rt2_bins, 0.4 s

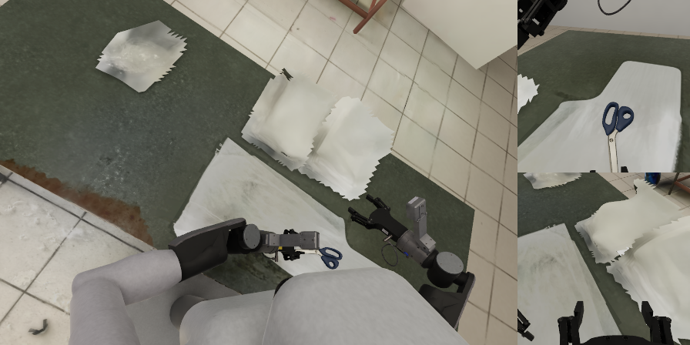R 267 -416 209, 75 34 -57, 42 -91 1, 70. L 177 -275 65, -10 -86 -50, -99 14 -4, 31. Camera 134 198 959, 28 -37 -89, -12 -93 35

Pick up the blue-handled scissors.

0 128 128 128 128 128 128 0 121 106 98 128 128 128 156
